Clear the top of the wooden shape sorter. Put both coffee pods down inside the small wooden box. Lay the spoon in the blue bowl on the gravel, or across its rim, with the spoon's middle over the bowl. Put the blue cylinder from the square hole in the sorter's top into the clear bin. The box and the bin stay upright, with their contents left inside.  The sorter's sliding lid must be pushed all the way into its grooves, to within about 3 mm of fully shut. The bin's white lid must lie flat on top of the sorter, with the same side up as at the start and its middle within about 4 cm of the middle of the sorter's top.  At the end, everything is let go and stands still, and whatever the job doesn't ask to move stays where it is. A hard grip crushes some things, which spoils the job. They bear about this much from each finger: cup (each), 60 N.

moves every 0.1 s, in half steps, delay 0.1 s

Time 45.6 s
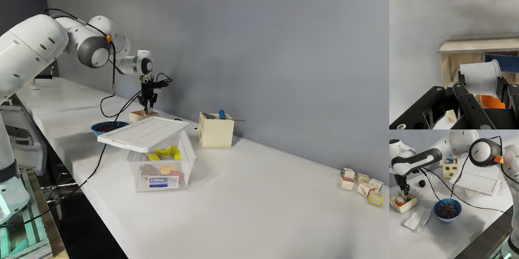C518 R430572548502599510438509422039e402486425

R505522513504496500490
R505524513504496498490
R505524513504496498490
R503518514504496500490
R502512515504496500490
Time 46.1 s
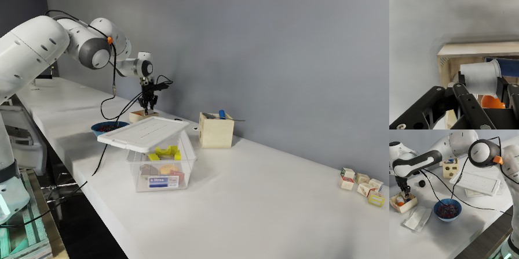C518 R431575547502599510439509422039e402487426

R502508515504496500490
R503506514504496500490
R503506514504496500490
R503506514504496500490
R502506512
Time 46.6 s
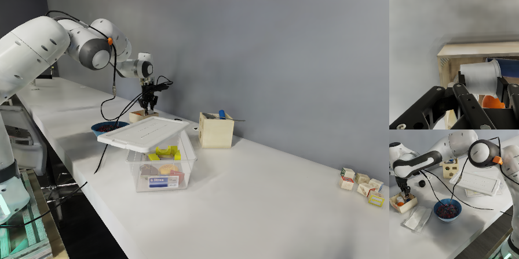C518 R431576548502599511439510422039e402488426

R500504509
R499502507
R500498504
R500496504
R502496504
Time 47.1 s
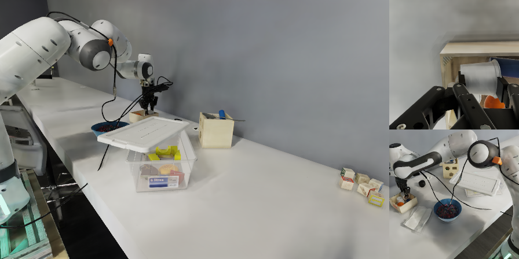C518 R431577549502599512440511421039e402488426

R502496504
hold
hold
hold
hold
hold
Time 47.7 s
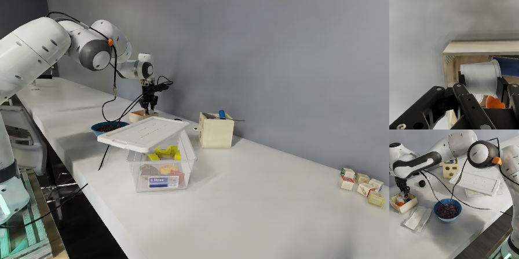C518 R431576550502599512440511421039e402489426

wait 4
R498500496
R498500496
R498500496
R500510496
R503516496
R503520496
R504522498
R504522500
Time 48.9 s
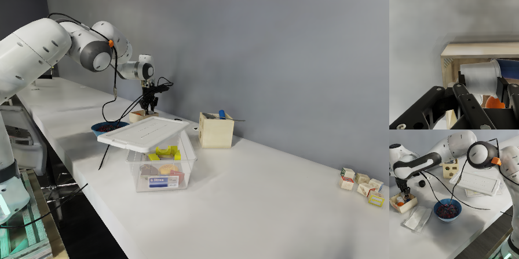C518 R431578549502599511440510421039e403489427

R504518503
R505518504
R505518504
R506514506
R504510507
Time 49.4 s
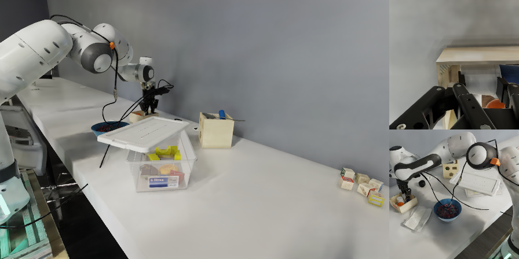C518 R431581548501599510440509421039e403491427

R505506509505500497490
R505504509505500497490
R505504509505500497490
R505504509505500497490
R504504507
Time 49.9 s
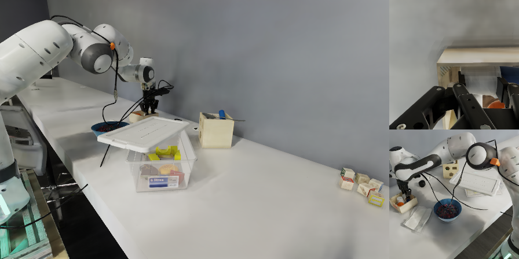C518 R432582548501599510440509421039e403491427

R502504504
hold
hold
hold
R498500496
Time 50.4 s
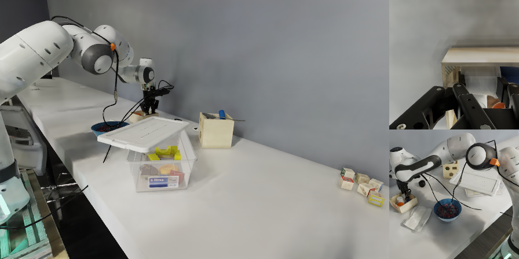C518 R432582550502599512440511421039e404491427

R500498496
R500498496
R501496497
R501496497
R501496497
R501496497
R501496497
R501496497
R501496497
R501498497
R500498496
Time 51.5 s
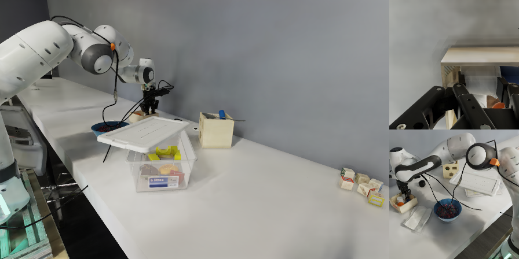C518 R432582550502599512440511421039e404491427

R500500496
R500500496
hold
R501500497500500500514
R500500500500500500512
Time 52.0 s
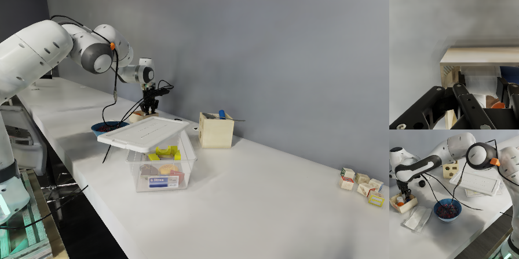C518 R432582549502599512440511421039e403491427

R500500500500500500512
R498500501500500500507
hold
hold
hold
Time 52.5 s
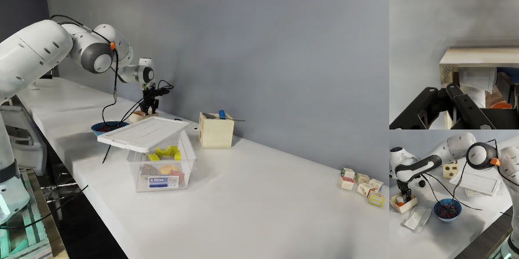C518 R432582549502599512440511421052e403490427

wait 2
R496458489
R493416474
R515410457502508499494
R538420440503516501494
R554444429502520504500
R539474442501516506500
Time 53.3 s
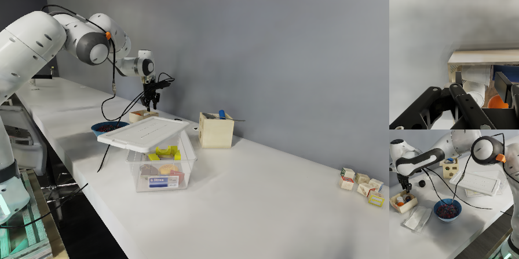C518 R437571545506599514437515424046e403484422

R541484450501514506500
R541486459504516507500
R550480459507518505500
R538480470507514505500
R542478465507514505500
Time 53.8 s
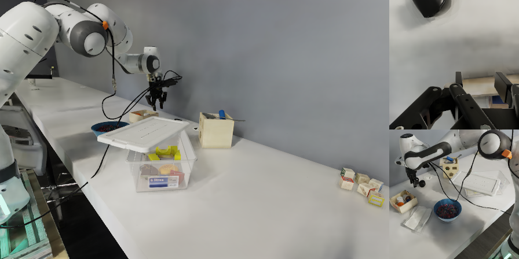C518 R449567535508599514429515431046e405478415

R546476463507516505500
R555474458507520505500
R540478469506516503500
R546478468506516503500
R548478467506516503500
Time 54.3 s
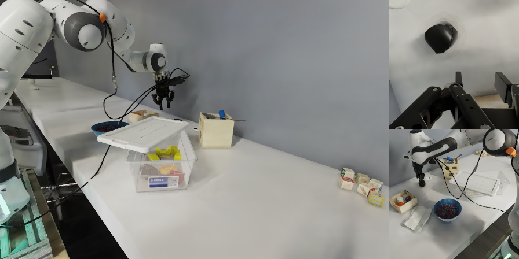C518 R460563528510598516422517440046e406475410

R558474461508520502500
R545480470506516503500
R549478469508516502500
R551478468508518502500
R561474462509520504500
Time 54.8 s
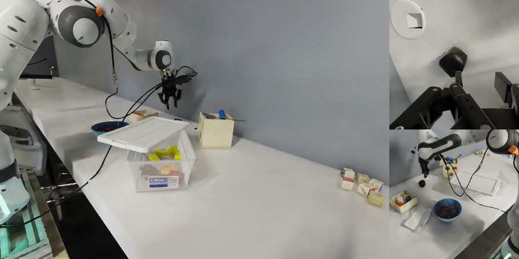C518 R471560520512598517416519449046e407473405

R545480470506514503500
R550478470508516502500
R553476471508516502500
R561474466508520502500
R546478475508514502500
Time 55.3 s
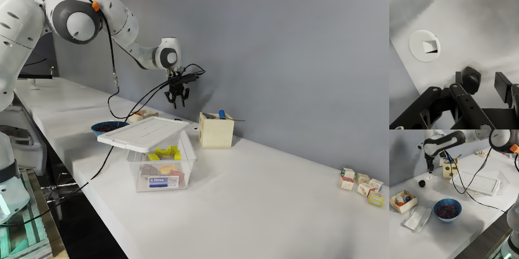C518 R483557512515597518411521460046e408472402

R553476476509516504500
R557474475509516504500
R568472470511520503500
R554476482508514502500
R556474481509516504500
